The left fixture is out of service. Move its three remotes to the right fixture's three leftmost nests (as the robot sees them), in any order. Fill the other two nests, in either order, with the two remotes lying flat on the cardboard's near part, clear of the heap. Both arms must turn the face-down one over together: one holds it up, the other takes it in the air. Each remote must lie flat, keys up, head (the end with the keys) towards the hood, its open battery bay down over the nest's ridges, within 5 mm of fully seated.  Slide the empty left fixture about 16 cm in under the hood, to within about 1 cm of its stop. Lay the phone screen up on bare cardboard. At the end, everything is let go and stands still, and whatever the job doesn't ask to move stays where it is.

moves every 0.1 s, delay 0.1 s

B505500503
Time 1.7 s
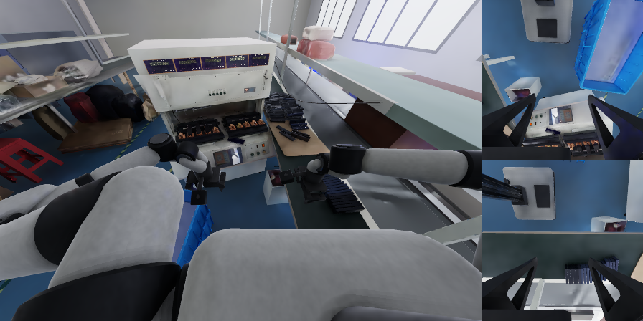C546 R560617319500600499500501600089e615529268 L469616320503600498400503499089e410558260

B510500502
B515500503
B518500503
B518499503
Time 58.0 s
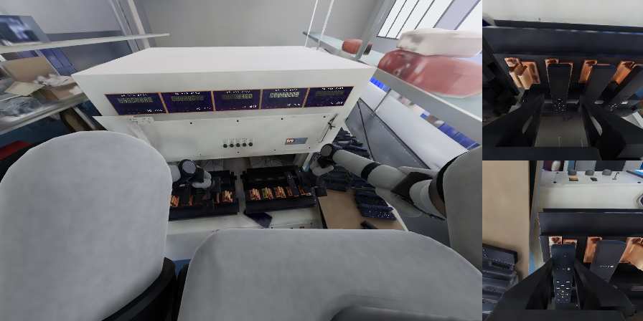C546 R585656355502600501400502490034e598564291 L461649346496597526401499490059e416551278

R500502499500501501490
R500502499500501500490
R500501496
R500500492
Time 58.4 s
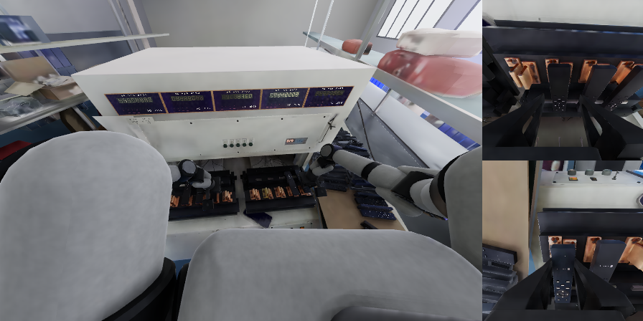C546 R585656355501600501400501492034e598563290 L461649346496597526401499490059e416551278

R501500493
R500501497
hold
hold
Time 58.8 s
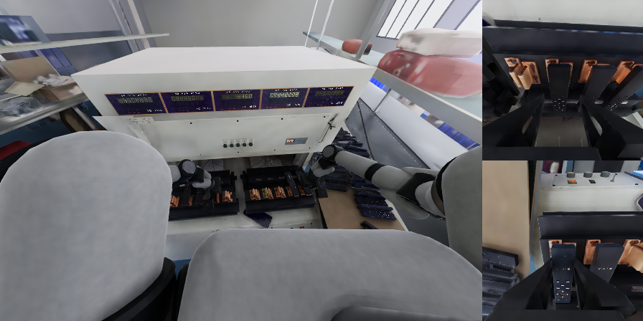C546 R585657353500600501400501492034e599563289 L461649346496597526401499490059e416551278

R502501500 L502506502
R504501500 L504512503
R503501500 L505515502
R503501500 L504515501
R503501500500500499523 L501513501
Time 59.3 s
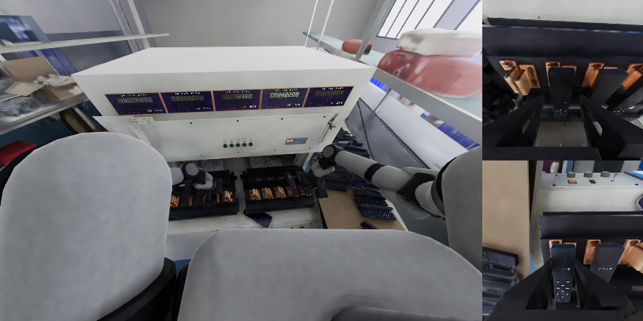C546 R586657353500600501400500492034e599563289 L462654347496597526401499490059e417554279

R503501500500500499523 L500512500
R503493499500500499516 L500507500500500500464
R501484500 L501502500500500500464
R501473499 L501492501500500500478
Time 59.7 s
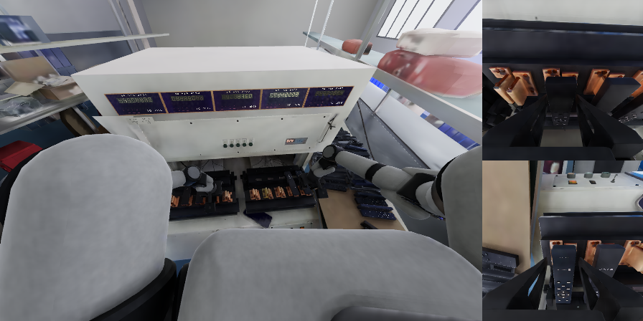C546 R585655353500600500400500492055e601560288 L462658346496597525401499490034e418556280

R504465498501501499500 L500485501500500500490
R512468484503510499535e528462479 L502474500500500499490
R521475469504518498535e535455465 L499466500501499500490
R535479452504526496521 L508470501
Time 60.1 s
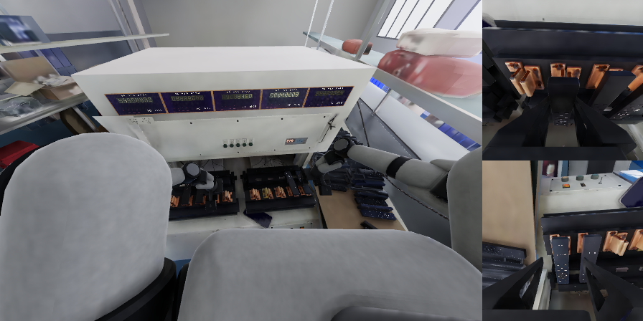C546 R585645349499600504400499501077e608551282 L464652347498597525400501490034e418554280

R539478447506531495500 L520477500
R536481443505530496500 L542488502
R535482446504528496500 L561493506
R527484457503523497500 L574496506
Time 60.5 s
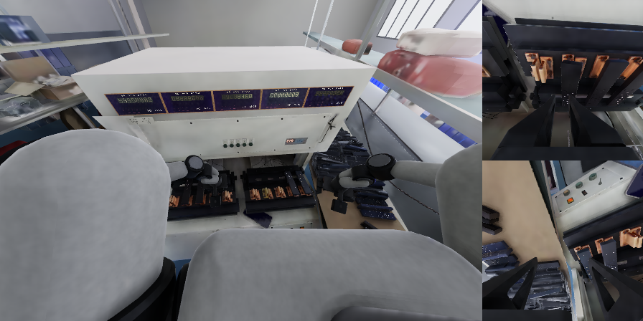C546 R598637329507599511409501541088e618531264 L472645348495597526401498489022e418552281

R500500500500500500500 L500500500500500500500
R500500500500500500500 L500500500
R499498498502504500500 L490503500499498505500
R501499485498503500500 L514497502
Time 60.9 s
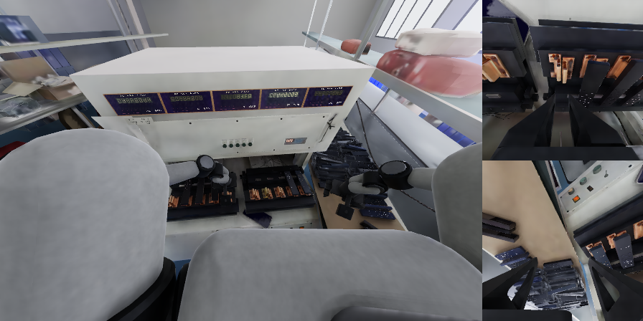C546 R601636322510599512414502551088e618525259 L480646349493597525401496488022e422556284

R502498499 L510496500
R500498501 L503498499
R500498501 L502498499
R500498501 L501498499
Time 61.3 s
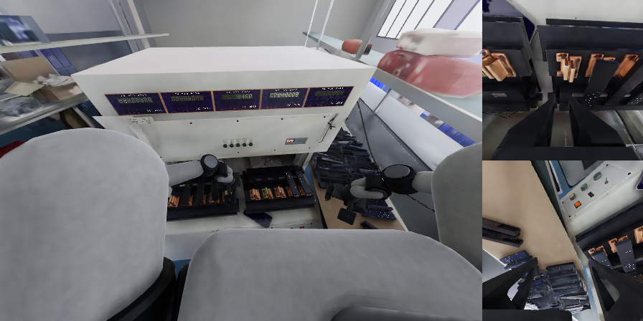C546 R602636321510599511415503552088e618524257 L484645349495596526401498490022e423557285

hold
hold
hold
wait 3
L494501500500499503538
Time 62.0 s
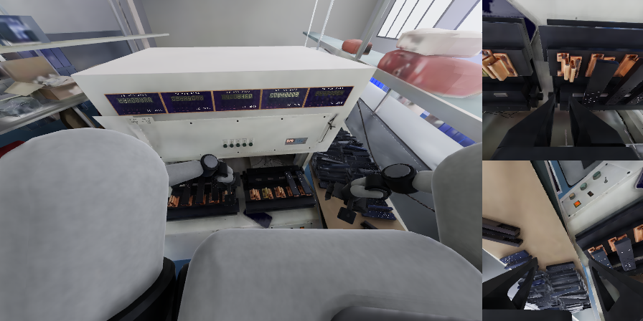C546 R602636321510599511415502552088e618524257 L484645349495596526401498490022e423557285

L488503499500499507538
L476505498499500513524
L468506499499500517505
L467506501499500518500
